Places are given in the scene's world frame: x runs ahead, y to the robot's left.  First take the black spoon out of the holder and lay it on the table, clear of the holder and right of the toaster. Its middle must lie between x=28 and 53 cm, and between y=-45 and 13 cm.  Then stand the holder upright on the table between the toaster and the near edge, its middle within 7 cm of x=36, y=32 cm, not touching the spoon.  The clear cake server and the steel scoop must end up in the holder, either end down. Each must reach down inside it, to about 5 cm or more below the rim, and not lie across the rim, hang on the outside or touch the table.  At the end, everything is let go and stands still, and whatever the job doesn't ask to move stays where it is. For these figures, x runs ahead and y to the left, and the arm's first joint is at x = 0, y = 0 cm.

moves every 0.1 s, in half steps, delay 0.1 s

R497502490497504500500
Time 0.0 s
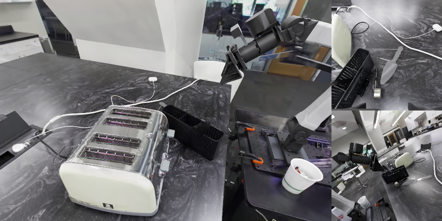C536 R559569395428564525534502594073

R493504480493508500500
R484506450484520499500
R476512429476532497500
R463516403467544494500
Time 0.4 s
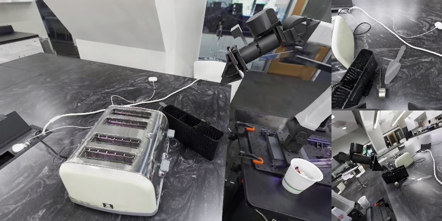C536 R557568387428565523537508592073

R455524395460556492500
R442526384457562491500
R436522379455566492500
R437526380459570495500
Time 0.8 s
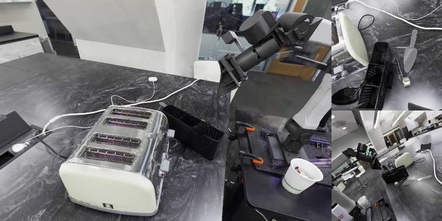C536 R550571366440576524557521579073

R440534381465572496500
R450542396472570495500
R455546409476568497500
R467538440484556499500
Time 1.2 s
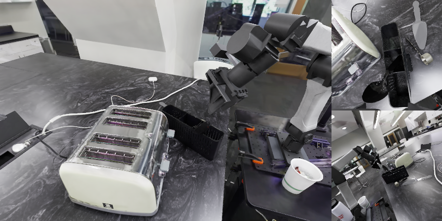C536 R543576348452583527577526558073

R475528461490544503500
R484516482495528503500
R491512494498518501500
R496512498502510499500
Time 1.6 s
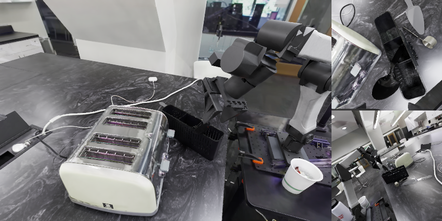C536 R540578342456585531587530540073

R498516497502504496500
R499520498504502495500
R500520497505500494500
R500516497504500495500
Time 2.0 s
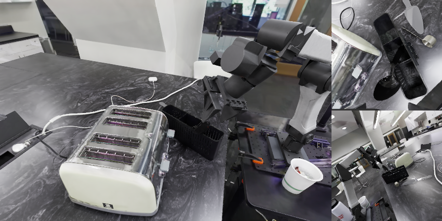C536 R539579342457584532588531537073

R500510497
hold
hold
hold
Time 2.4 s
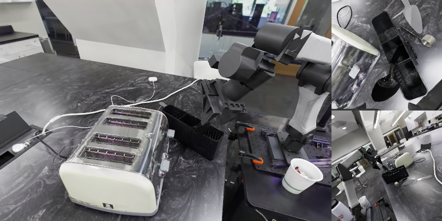C536 R539580342458585533588529537073

R498510504502500496500
R493520507
R483538517505500489500
R476556525507500485500
R474564529507498483500
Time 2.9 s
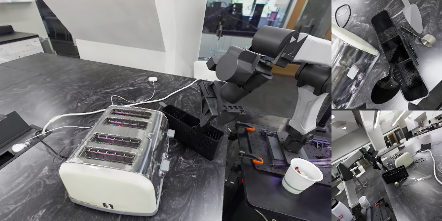C536 R538584341462586534589525538073

R473558534507500485500
R478540531502500489500
R483530524501498492500
R487516516
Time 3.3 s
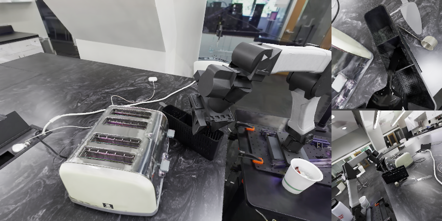C536 R535593345469587538591516538073

R491506511
R491500509
R491500509
R491500509
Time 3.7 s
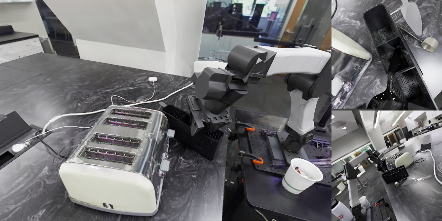C536 R534593345469587538591516539073

R494502509497500500495
R495502506497500500495
R497502502497500500490
R499502498497500500490
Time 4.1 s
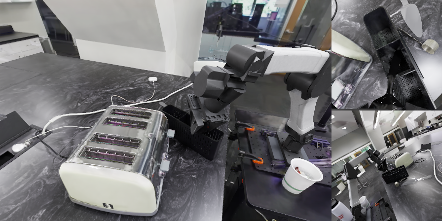C536 R534593347469587538591516539064

R500500497497500500490
R500500497499500498490
R499502498499500498495
R502502499500500500490
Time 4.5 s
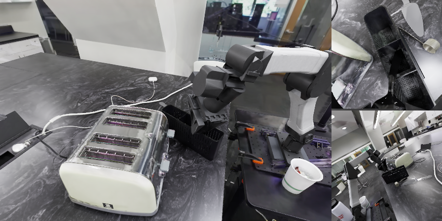C536 R533593347468588537591517539055

R503502500500500500495
R503502500502500499495
R506490498500498503495
R507476493499498506505
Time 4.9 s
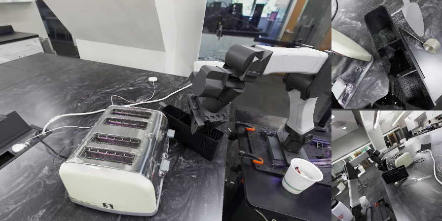C536 R533593347468588537591517539055

R514448485496496512500
R519420479493494522500
R534388476491490529500
R547364469488488535500
R561362469489486537500
R566378472490486531500
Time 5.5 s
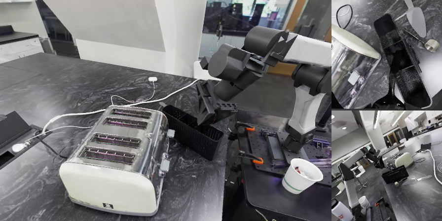C536 R537576343453583530585533541055

R558416478493490522500
R546446485498492514500
R530478491501496504500
R521494495
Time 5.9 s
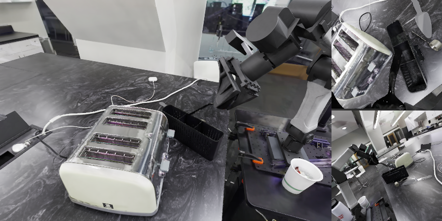C536 R543564341443579525579544543055

R518498497
R517496496
R518496497
R514496500
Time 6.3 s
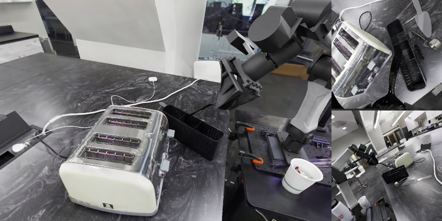C536 R544565340444579524579543544055

R508494504
R503492505
R502496503
hold
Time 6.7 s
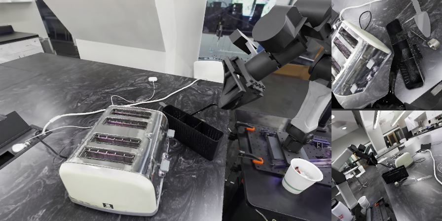C536 R545564340443579525579543544055

hold
hold
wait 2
R501502512503502500500
R503504525508504501500
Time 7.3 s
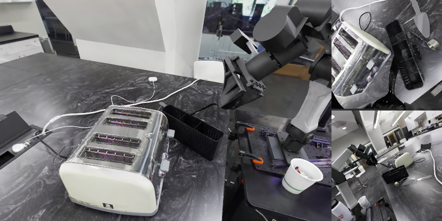C536 R546564341444579526579542544055

R507514559518514502500
R507520589530522504500
R512538624539532499500
R512552651547540496500
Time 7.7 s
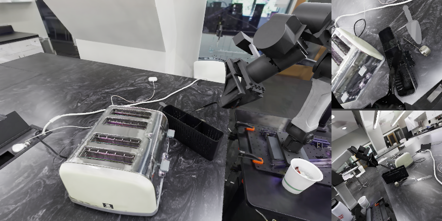C536 R548567347445576536582539543055

R516572660547544491500
R516582658543546489500
R518592649538546485500
R520596643533548484500
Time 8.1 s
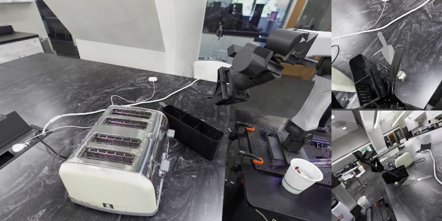C536 R551583374463566565593523528055

R520598638528548485500
R517608635526548481500
R520614638528550477500
R522610641528552477500
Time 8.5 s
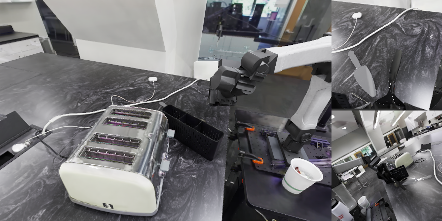C536 R555599395488558580599512506055

R521596637528550480500
R522584631530546484500
R512574597523532491500
R503568566518522497500
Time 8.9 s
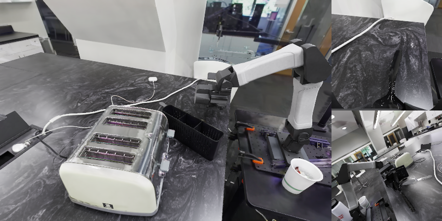C536 R559612413512548587599502485055

R499556537510512497500
R505556521505508494500
R506544515503506493500
R508532514501504494500
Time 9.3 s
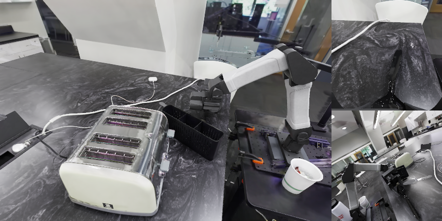C536 R559620418517543588598504479055

R506524513
R508522511
R506518513499504496500
R506518513
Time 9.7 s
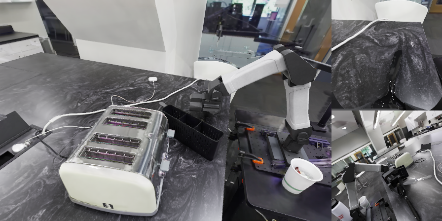C536 R559620418517543589598504479055

R505518511
R503514505
R501508502
hold
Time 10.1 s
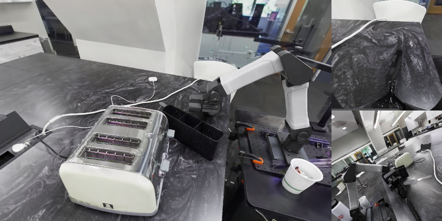C536 R559622420519542589597503478055

hold
hold
hold
R500502500500500500520
R499500498500500500520
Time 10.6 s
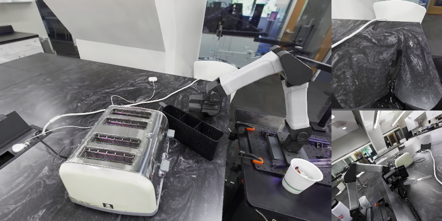C536 R559622420519542589597503477061

R500500500500500500513
hold
hold
hold
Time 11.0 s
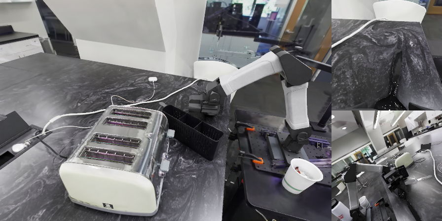C536 R559623420519542588597502477075

hold
R500486497501500504500
R499472496500498507500
R498442494502498516500
R497412490503496525500
R487394475502488530460
R478394459500480527460
R458410424492462516473
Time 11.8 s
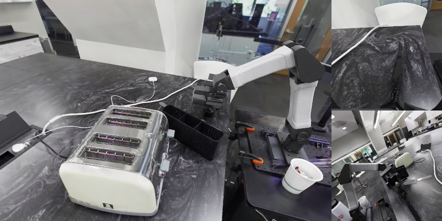C536 R558609419512543590596517480038

R441420392484444509495
R427426370479426498508
R426424361476416490500
R425426357477408482500
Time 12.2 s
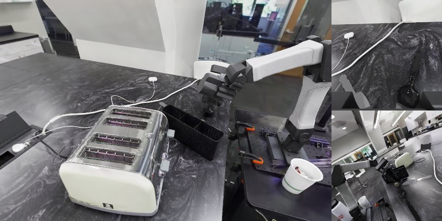C536 R548600404486548586598521504031

R417420355478402479500
R412416349480404482500
R413420346482406486500
R424444355488418486500
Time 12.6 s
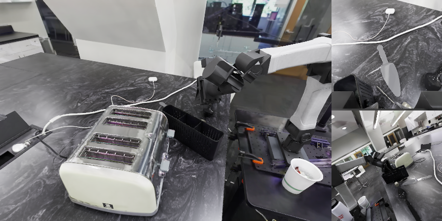C536 R533587381452560564586517548030

R435472367491430484500
R455486399495448486500
R467482423495462493500
R482478451499476498500
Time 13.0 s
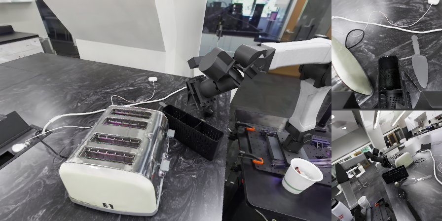C536 R525587366442567546571513570030

R490476468498484501500
R494478475500488503500
R495480479500490503500
R495480479500492503500
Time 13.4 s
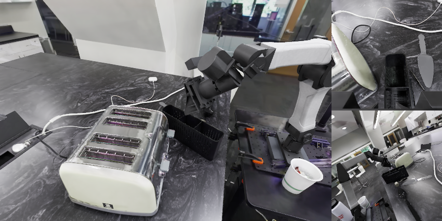C536 R524586364441568544568512572030

R493480480500492503500
R496484483500494503500
R497492490
R499498496
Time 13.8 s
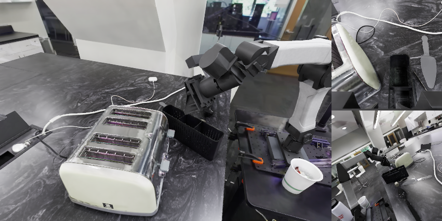C536 R524584362439567542566513574030

hold
hold
hold
hold
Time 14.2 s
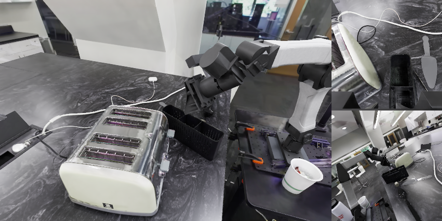C536 R523584361439567542566513574030

hold
R497514502500502497500
R493526505501502494500
R488554511502506489500
R484574516503508483500
R487578516503508483500
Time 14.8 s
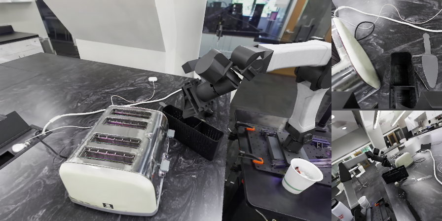C536 R522591361443570543566508574030

R492572516503508483500
R497550517502506489500
R499540516501506492500
R499520516500506497500
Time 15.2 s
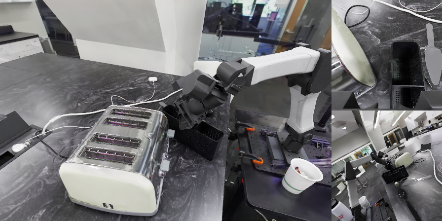C536 R521601361449574544567501575030

R500512517500506500500
R500506517500506500500
R502506516500506500500
R500506517500506500500
R500506517500506500495
R500506514500506500495
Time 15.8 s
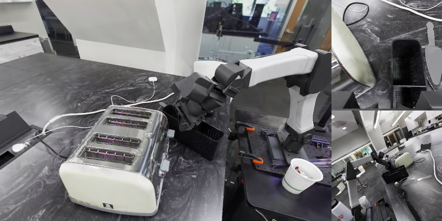C536 R521602361450574544567500574030

R501506512500506500490
R502506506500504500490
R502506503500502500495
R502506503502502499495
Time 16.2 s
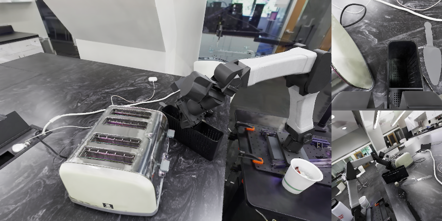C536 R521602363450574545568501573015

R504506502502500499493
R504506502502500499495
R504508499
R506506501
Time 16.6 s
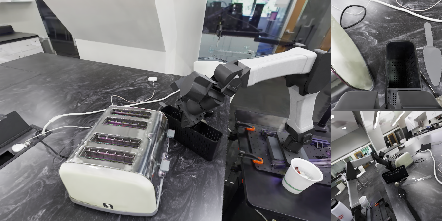C536 R521602363450574546569502573002

R506506501
R507494500500500500505
R509482499498500501500
R513456501499500508500
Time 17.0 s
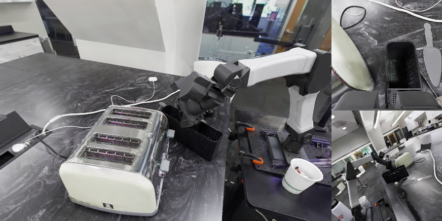C536 R520602363450574546569502572002

R516428501496500515500
R516418501496500518500
R507410500495500521500
R502420499497500520500
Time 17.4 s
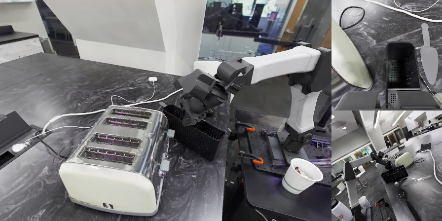C536 R522600363450573546569502572001

R500430500497498517500
R499436498497498517500
R499436498497498517500
R499436498497498517500
R497436500497498517500
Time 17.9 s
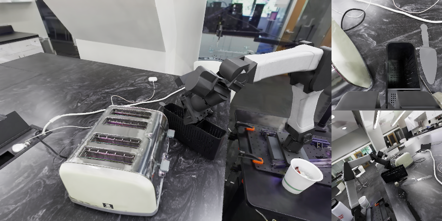C536 R523598363449573545569504572001

R497442500498500514500
R494460499500500510500
R492480499
R493488500
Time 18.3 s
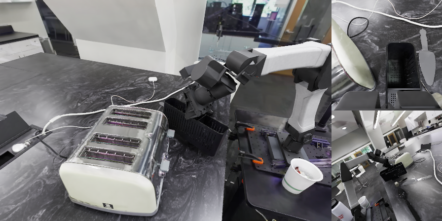C536 R523592363445571544569508572001

R493490500
R494492499
hold
hold
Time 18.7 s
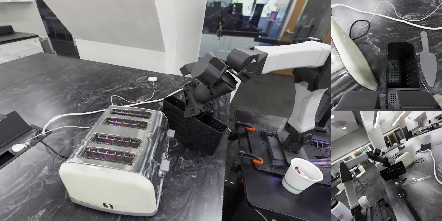C536 R522590363443570544568510572001

R501506502
R500506500
R500506500
R500504500
R500504500
R500504500
R498504501
R498504501
R500504500
R509504496499494498500
R521504492502488499500
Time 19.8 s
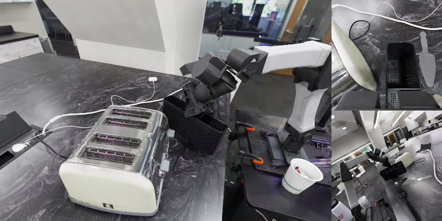C536 R523590363444570545568509572001

R553504482500470497500
R589506473501454494500
R617500451503432493500
R628496431502416496500
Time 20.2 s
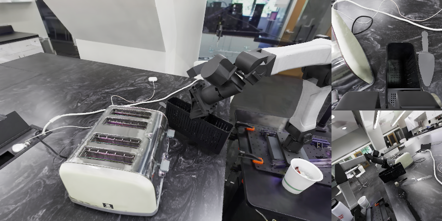C536 R532590363437569537556508582001

R620506410504406492500
R609518398505400489500
R579530383506398488500
R560536371506398488500
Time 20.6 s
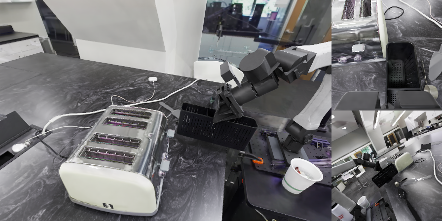C536 R548588350428569508515504599001

R534536368505398489500
R520534370505400489500
R501532381506400491500
R483524387505398494500
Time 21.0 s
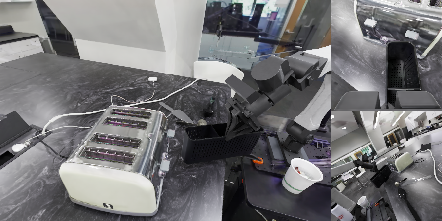C536 R551592334433572481474501596001

R467504396500396497500
R459494401498394501500
R457504413497400502500
R460516423495408503500
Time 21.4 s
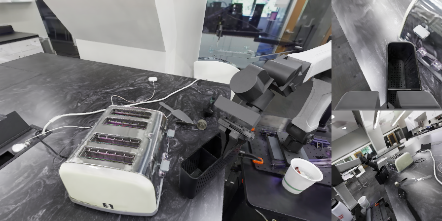C536 R543594318455576454428500569001

R476532446493432505500
R486542463491454504500
R498538480491472501500
R502540489492484499500
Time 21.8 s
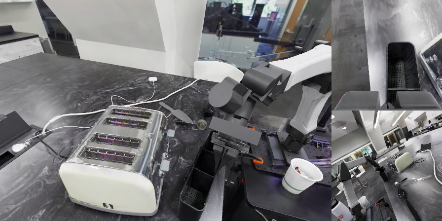C536 R539598312467576444413498549001

R511538495494490495500
R516540498496492491500
R517536500496494488500
R516530498496494491500
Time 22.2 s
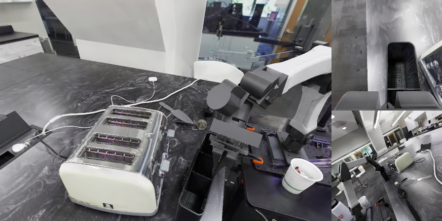C536 R537599311467574442411495545001

R516530498495496489500
R516530498496496488500
R514524500497496490500
R509516499498498494500
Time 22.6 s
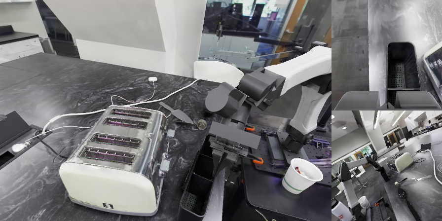C536 R538601311469574440410498544001

R509514499
R510514500
R508512501
R507512503
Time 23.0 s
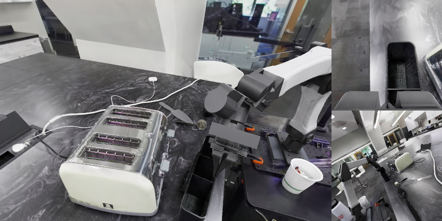C536 R538602311470573439410499543001

R507510503
R507510503
R507510503
R507510503
R506510501
R504510502
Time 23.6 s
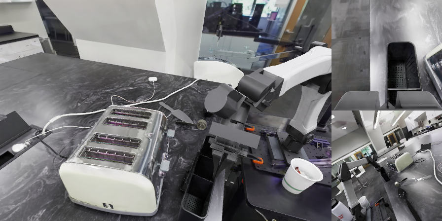C536 R539602311470573439410499543001

R504510502
R504508502
R504508502
R504508502
R503508500
R503508500
R502508503
R502508503
R504508502
R503508500
R503508500
R504508502502500496528
R502508503502500496528
R494500499501500502518
R481478494497500510500
R482476496497500510500
